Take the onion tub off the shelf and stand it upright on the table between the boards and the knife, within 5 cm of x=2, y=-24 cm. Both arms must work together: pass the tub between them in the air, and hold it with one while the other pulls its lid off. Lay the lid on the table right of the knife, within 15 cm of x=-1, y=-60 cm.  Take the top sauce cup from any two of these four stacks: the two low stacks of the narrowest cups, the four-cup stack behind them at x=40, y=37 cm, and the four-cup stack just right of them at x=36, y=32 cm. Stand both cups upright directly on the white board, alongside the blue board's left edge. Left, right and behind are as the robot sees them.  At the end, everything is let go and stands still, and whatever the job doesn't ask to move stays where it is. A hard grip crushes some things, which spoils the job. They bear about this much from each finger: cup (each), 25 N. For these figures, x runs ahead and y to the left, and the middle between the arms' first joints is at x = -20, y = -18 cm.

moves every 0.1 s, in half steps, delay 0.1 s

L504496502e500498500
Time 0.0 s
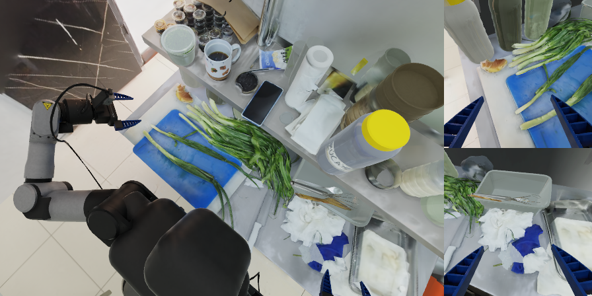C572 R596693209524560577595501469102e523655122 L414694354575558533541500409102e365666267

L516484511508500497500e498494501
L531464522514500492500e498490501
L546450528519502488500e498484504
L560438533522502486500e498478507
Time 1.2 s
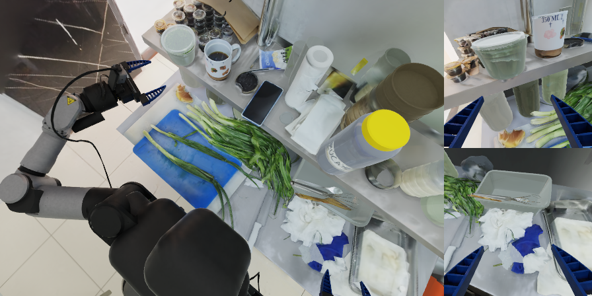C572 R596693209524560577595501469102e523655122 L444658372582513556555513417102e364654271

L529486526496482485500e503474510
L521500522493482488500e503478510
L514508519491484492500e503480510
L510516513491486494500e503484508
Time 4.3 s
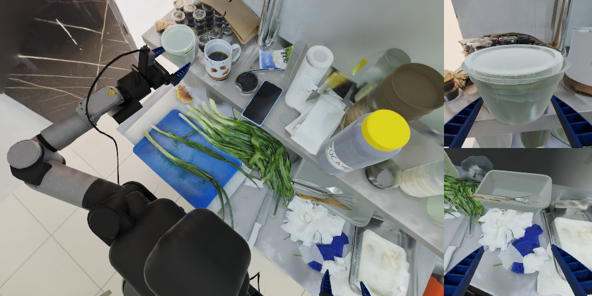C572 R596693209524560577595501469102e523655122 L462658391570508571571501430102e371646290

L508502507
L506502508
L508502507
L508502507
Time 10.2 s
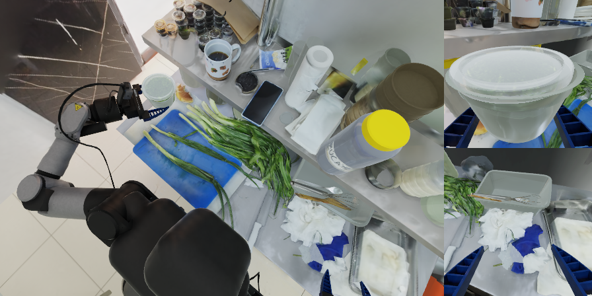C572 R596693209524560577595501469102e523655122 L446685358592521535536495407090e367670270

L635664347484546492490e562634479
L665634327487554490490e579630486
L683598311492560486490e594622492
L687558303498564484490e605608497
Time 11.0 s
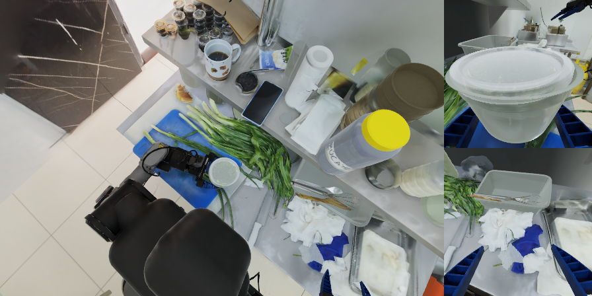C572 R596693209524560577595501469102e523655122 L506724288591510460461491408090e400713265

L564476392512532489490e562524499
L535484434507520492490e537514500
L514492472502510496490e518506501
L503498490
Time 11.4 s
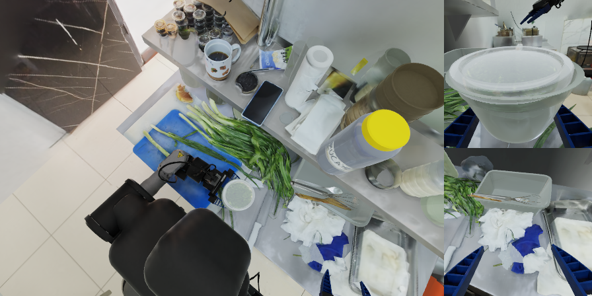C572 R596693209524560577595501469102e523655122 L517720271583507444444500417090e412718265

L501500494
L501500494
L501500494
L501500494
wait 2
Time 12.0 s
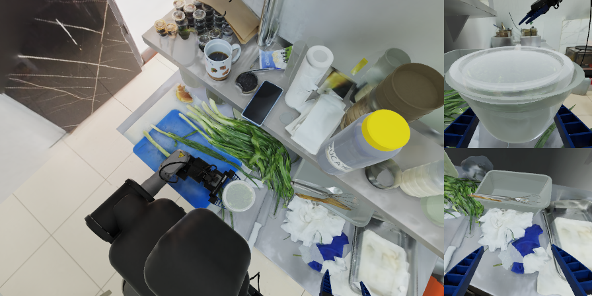C572 R596693209524560577595501469102e523655122 L518720270582507443443500418090e413719265

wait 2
R495506504502502503500e500506500
R483520510508504517500e498520501
R462536523515508534500e499540506
R442550536522510549500e497560510
R421558554526508561500e496576518
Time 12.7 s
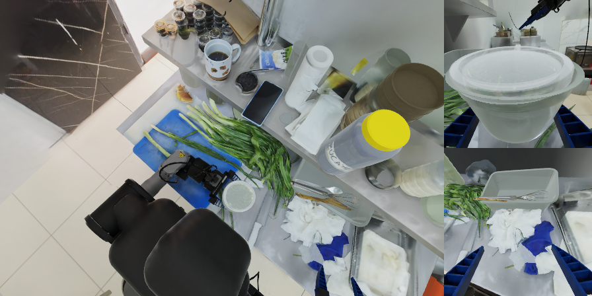C572 R591698212518558580592520466102e522661123 L518720270582507443443500418090e413719265

R403558575527504570500e499588526
R387548592529498576500e502594533
R369534605527490580500e504598545
R359516608524484579500e506596551
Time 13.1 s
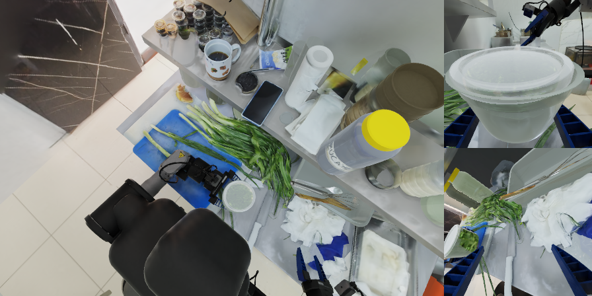C572 R571709227493545589567568471102e522678129 L518720270582507443443500418090e413719265

R355496606522478576500e506590558
R356482595517472570500e506580561
R369470578513470558500e507570560
R387466559509470546500e507554552
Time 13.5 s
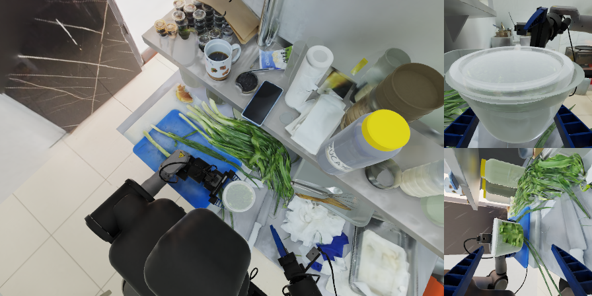C572 R542708246461521590525596488102e523694139 L518720270582507443443500418090e413719265

R411470541505476534500e507540542
R445482524504484519500e502524526
R477490510503492508500e501510512
R494498502
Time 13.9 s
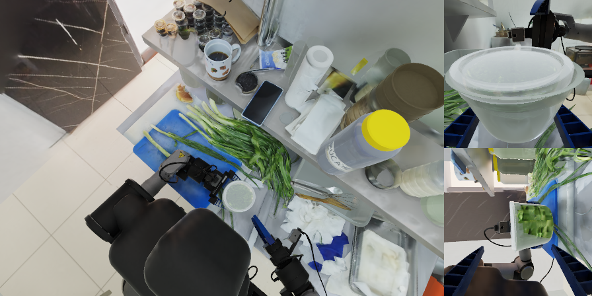C572 R527704253446509583506600494102e524702146 L518720270582507443443500418090e413719265

R498500501
hold
hold
R496500505500500500460
R493500510500500500460
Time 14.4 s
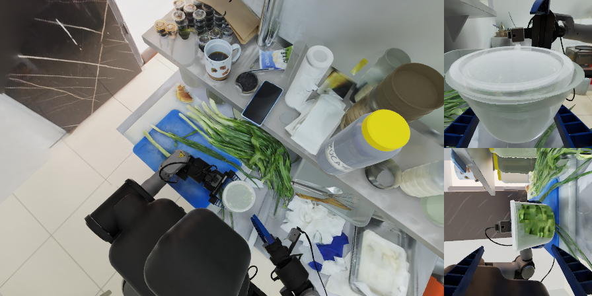C572 R527704253445508583505600494096e525702147 L518720270582507443443500418090e413719265

R492498513500500500460e516486485
R491498512502500499460e521482482
R488502507499500498468
R490502507500500500484
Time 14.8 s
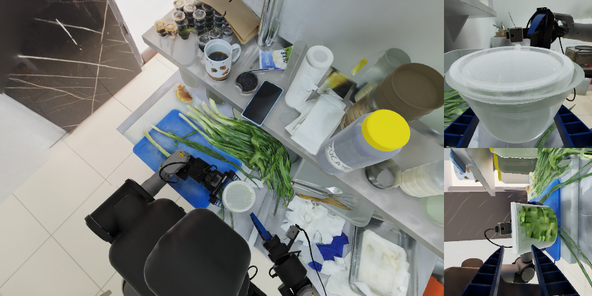C572 R525703256445508583506600494035e527700145 L518720270582507443443500418090e413719265

R495502506
R498500507e514492495
R496500508e515492494
R494502505
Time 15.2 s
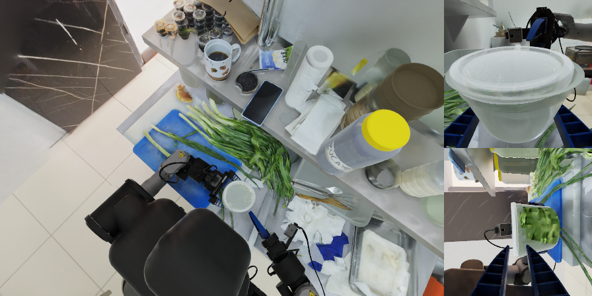C572 R524704257446508584506600494025e528700145 L518720270582507443443500418090e413719265

R494500505
R496500505
R495500506
R495500506
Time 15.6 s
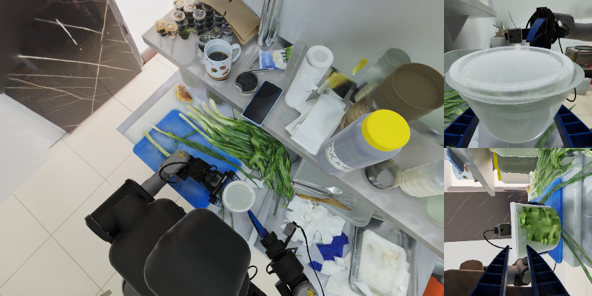C572 R524704258445508583506600494025e528700145 L518720270582507443443500418090e413719265

R495498506
R496498508
R496498508
R496498508
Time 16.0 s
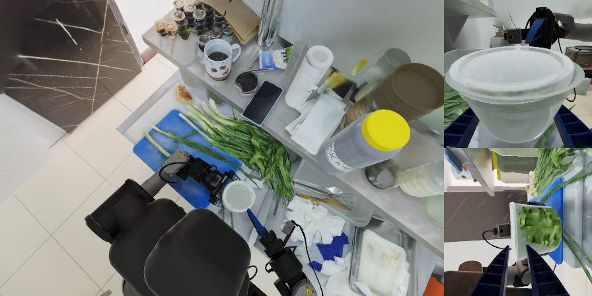C572 R523704259445508583506600494025e529700145 L518720270582507443443500418090e413719265

R496498505
R498498504
hold
hold
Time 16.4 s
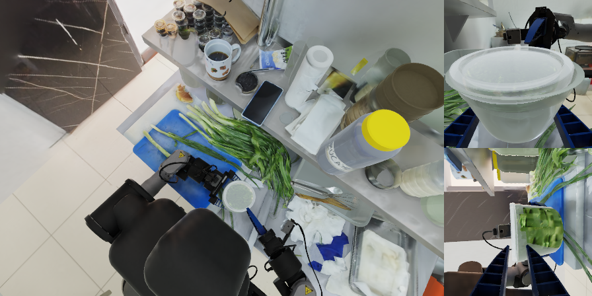C572 R522704260445508583506600494025e529700146 L518720270582507443443500418090e413719265

hold
R498498501499500498475
R498498501499500498475
R500500500500500500488
R500500500500500500493
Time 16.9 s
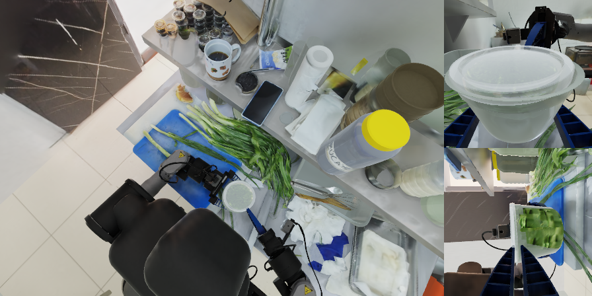C572 R522704260445509583506600494009e529700146 L518720270582507443443500418090e413719265

R500500500500500500493
R500500500500500500493
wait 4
R504488495
R506478491
R509472488
R507476490 L498506504
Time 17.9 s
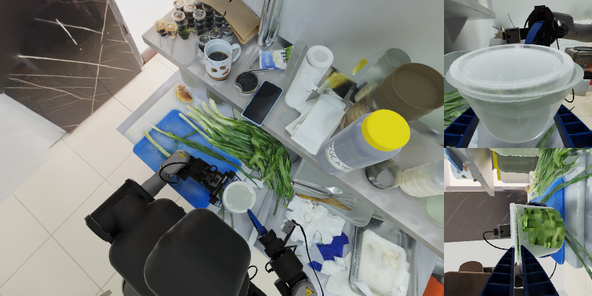C572 R523701259445509583506600494009e530699145 L518719269582506442442500418090e413719265

R508482487 L498504504
R510484483501500502493
R513482480
R514484479502500503493
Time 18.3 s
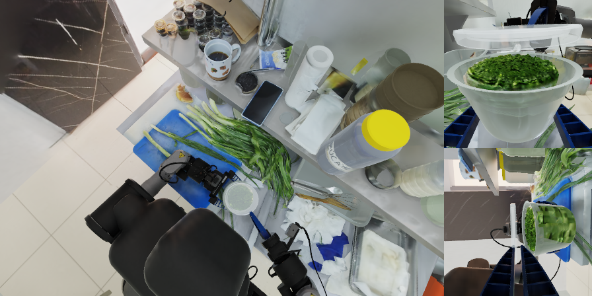C572 R524696257445507583505600495009e530698143 L518720269582507443443500418090e413719265

R513484480
R512490486
R511490484501500502493
R511486482502500503493
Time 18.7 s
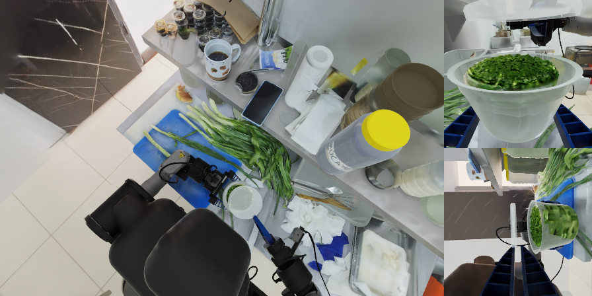C572 R526693254445504583503600497009e530696142 L518720269582507443443500418090e413719265

R516486481502502503493e504480482
R512490483e507478482
R508500491
R505502496
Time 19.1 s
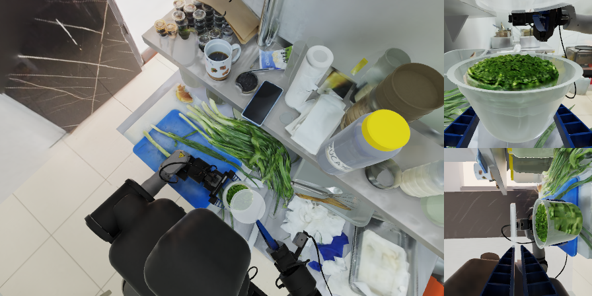C572 R528690250445502583501600499009e531694140 L518720269582507443443500418090e413719265

R502504499
R502504499
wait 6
R502500499501500502493e501500502
R502504496504498505493e502498499
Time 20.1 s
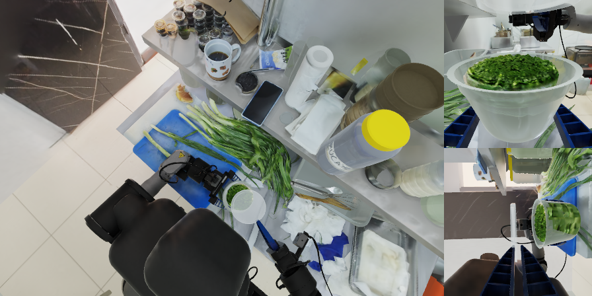C572 R529690250445502584502600499009e531693139 L518720269582507443443500418090e413719265

R503508490504498509493e502496496
R505514486506500511493e500492493
R510518483508502514493e500488490
R516524478509504518493e502486489
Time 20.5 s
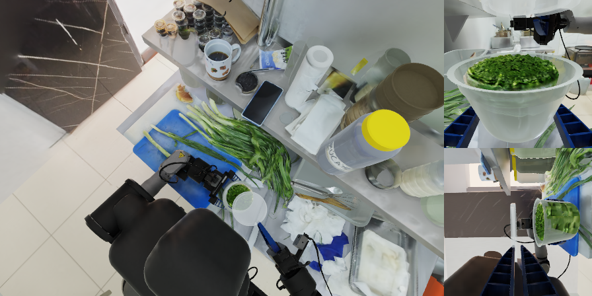C572 R530692248445495584496600504009e531692138 L518720269582507443443500418090e413719265

R522532473510506520493e503484488
R529540468509512518493e502482486
R536550465507518520493e499480486
R540558460506524518493e499478486
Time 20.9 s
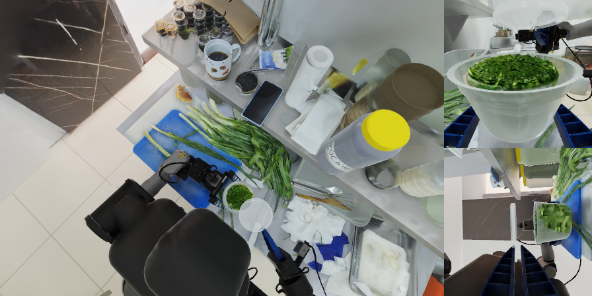C572 R535697243453481586485598513009e531689136 L518720269582507443443500418090e413719265

R544568455501528514493e501478484
R546576445496532511493e499476486
R548584437492534506493e499476486
R545590429487536502493e500476487
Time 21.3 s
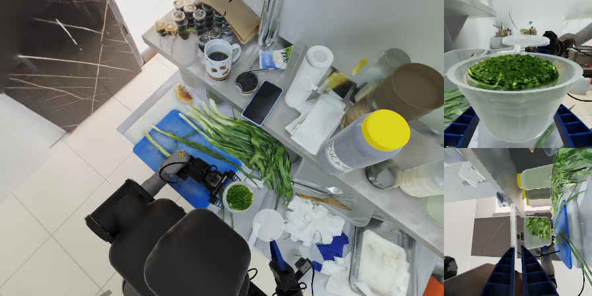C572 R545710233474477594482596519009e531685133 L518720269582507443443500418090e413719265

R543590423483536498493e500476487
R536588418481534494493e500478487
R531582414478530491493e500480490
R525574416476526491493e500482490
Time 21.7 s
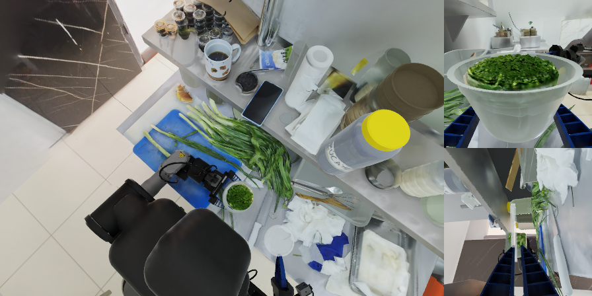C572 R555727217499487599490599513008e531680131 L518720269582507443443500418090e413719265

R520562423478522491493e501482492
R514548435481516492493e501488494
R508536451485512494493e499490496
R506520468491508494493e500494497
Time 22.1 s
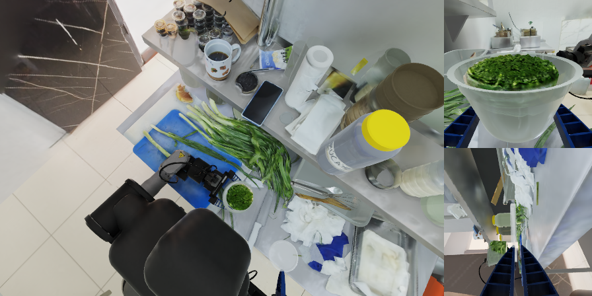C572 R559739203513501599498600499008e531677129 L518720269582507443443500418090e413719265

R500508487e502496499
hold
hold
hold
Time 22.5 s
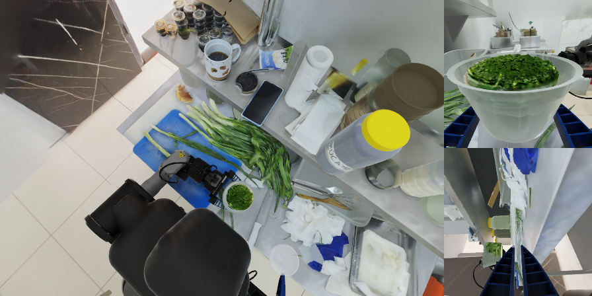C572 R559741201515503599500600497008e531677129 L518720269582507443443500418090e413719265

hold
R500504500
R501508502
R501510502
R500510503
R500510503
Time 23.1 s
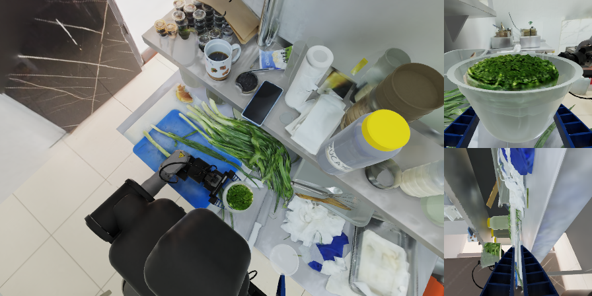C572 R560742200515504599500600496008e531678129 L518720269582507443443500418090e413719265

R501508504
R500506503
R500506503
R500506503
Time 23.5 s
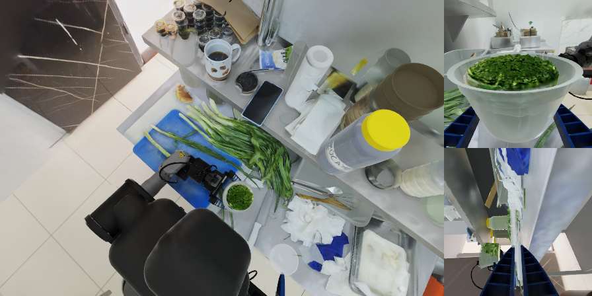C572 R560744201515504599500600496008e531679130 L518720269582507443443500418090e413719265

R500506503
R500508503
R500508503
R500508503
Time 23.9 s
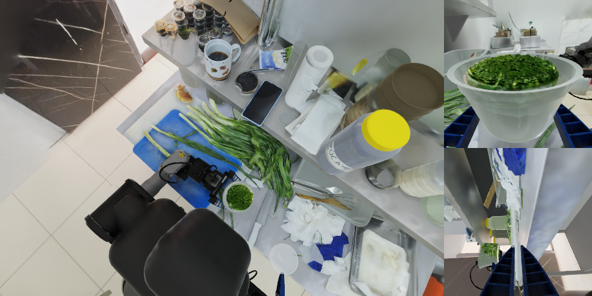C572 R560745201515504599500600496008e531681131 L518720269582507443443500418090e413719265

R500506503
R500506503e489514506
R500504503e488512504
R506500501
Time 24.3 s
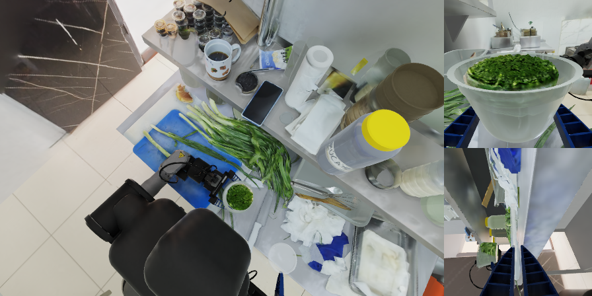C572 R560746201515504599500600496008e531682132 L518720269582507443443500418090e413719265

hold
hold
hold
R500502500501500502540
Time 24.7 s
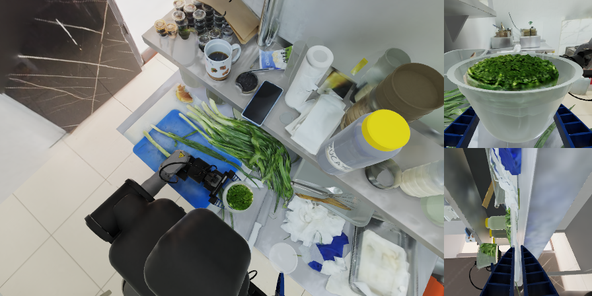C572 R560746201515504599500600496008e530683132 L518720269582507443443500418090e413719265

R500504500501500502540
R500506500500500500540
R498506497500500500540
R496494491500500500540
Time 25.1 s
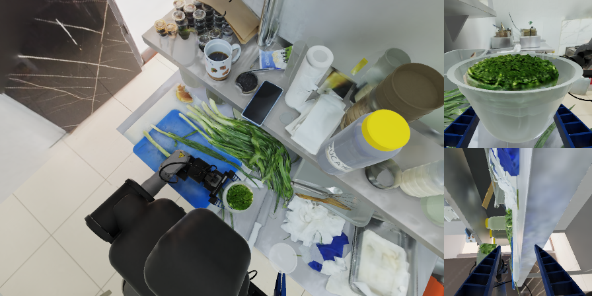C572 R560747201515503599500600497058e530683132 L518720269582507443443500418090e413719265

R498482487500500500537
R497474482500500500520
R499478486500498500507
R498476491
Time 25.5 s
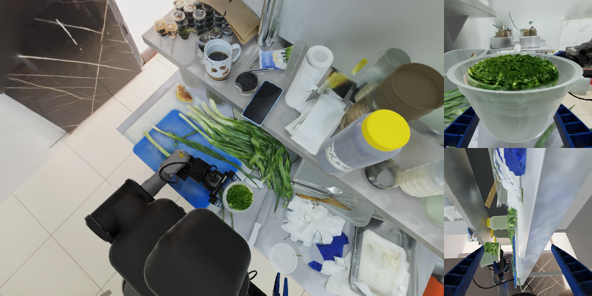C572 R559744198515503599499600497101e529681130 L518720269582507443443500418090e413719265

R502472496
R500470497
R502470499
R502470499e488472487
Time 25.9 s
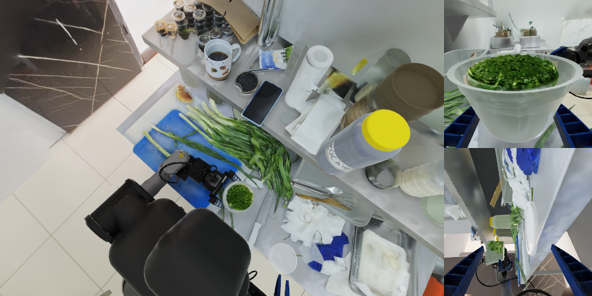C572 R559738198514503599499600497102e529675128 L518720269582507443443500418090e413719265

R502470499e486472488
R500470497
R499480498
R502480499
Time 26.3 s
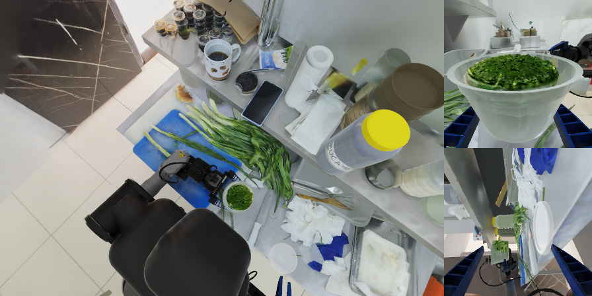C572 R559733198514503599500600497102e528670126 L518720269582507443443500418090e413719265

R502474499
R502470499
R500472497
R499476498
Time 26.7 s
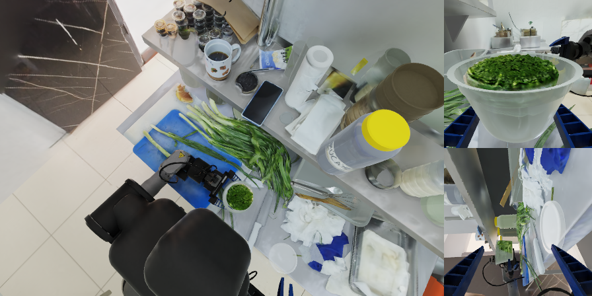C572 R559727197514503599499600497102e528665124 L518720269582507443443500418090e413719265

R500488500
hold
hold
hold
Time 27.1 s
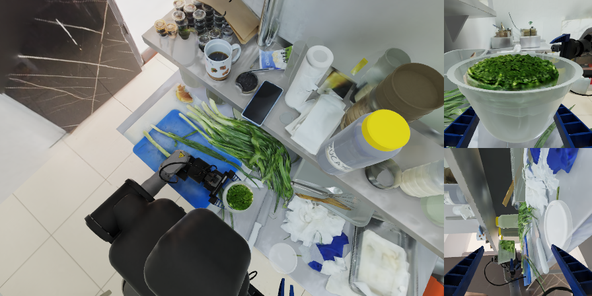C572 R559725197514503599499600497102e527663124 L518720269582507443443500418090e413719265

R499498506e500500500
R488494521504492495500e501506502
R475486544508482491500e505516504
R465476564515476486500e508526507
R454470579516470481500e510532510
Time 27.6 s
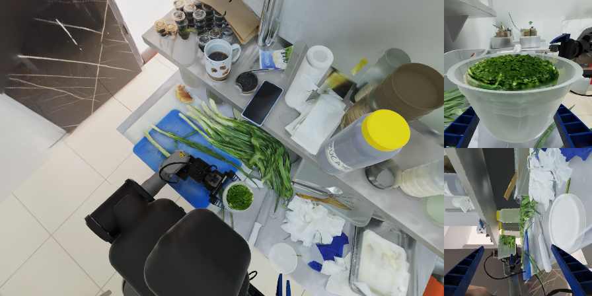C572 R555724203506500600504600500102e528665124 L518720270582507443443500418090e413719265

R443466588518462474500e512538513
R435460591522458469500e515544516
R431462589521456462500e517548520
R426464585521456454500e520550523
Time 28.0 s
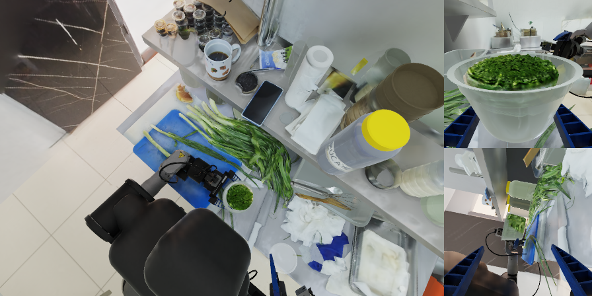C572 R542718220477490597521597515102e531672127 L518720270582507443443500418090e413719265

R430468580522458449500e523550528
R435474574524460445500e526552531
R444480569524462439500e526552535
R456486565524466435500e526548538
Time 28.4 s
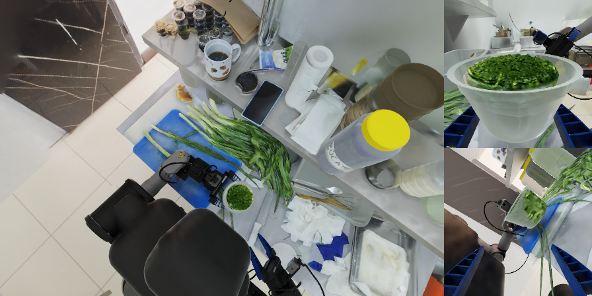C572 R527714234445493583547580538102e535681132 L518720270582507443443500418090e413719265

R470490563522472433500e526544538
R483492560524478435500e526540538
R496490561525484436500e524536539
R504488559526488441500e523532538
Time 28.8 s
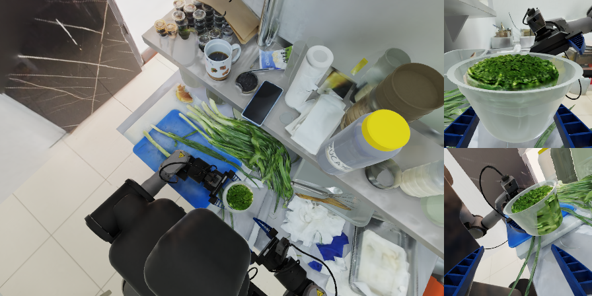C572 R522714246431512571568545558102e541690140 L518720270582507443443500418090e413719265

R509484556523492448500e521528534
R514482549521496454500e518522531
R516480541517498462500e515518526
R514484532512498473500e511514522
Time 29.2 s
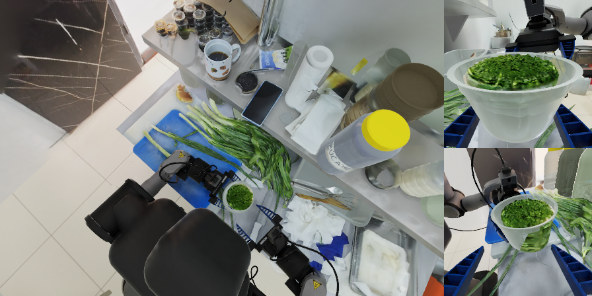C572 R524712256435527571575509566102e544695146 L518720270582507443443500418090e413719265

R508488521508500484500e508508514
R503494510505500494500e501504504
R500496503
hold
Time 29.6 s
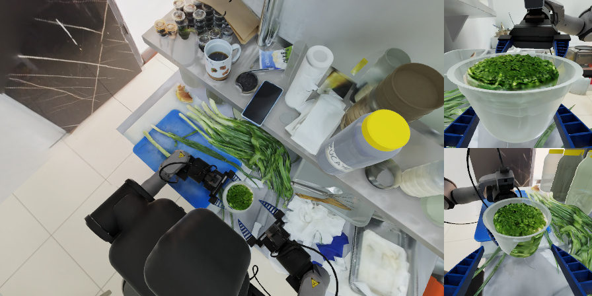C572 R525710259437530572575498566102e546696148 L518720270582507443443500418090e413719265

hold
hold
R493504510
R486508518502500503500
R478510521504500505500
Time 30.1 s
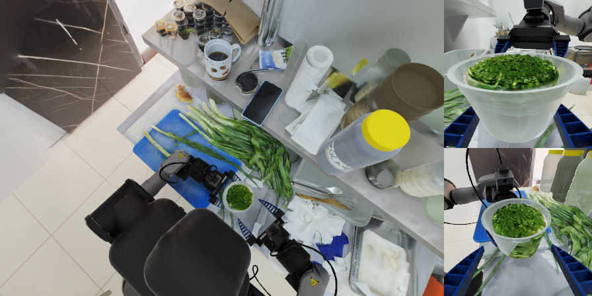C572 R525711261437529572575498566102e546697149 L518720270582507443443500418090e413719265

R485508516
R485506516
R483508518500500503500
R480506517
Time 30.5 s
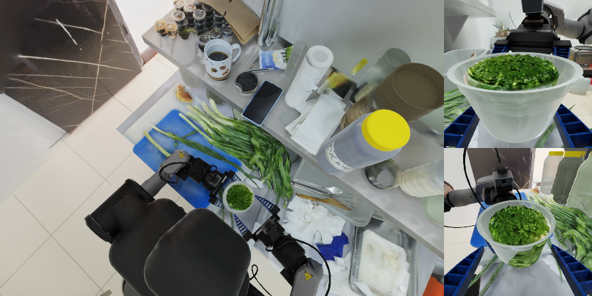C572 R521712264437527573575499566102e545699151 L518720270582507443443500418090e413719265

R485506516
R486506515
R487504512
R488504511501500502500
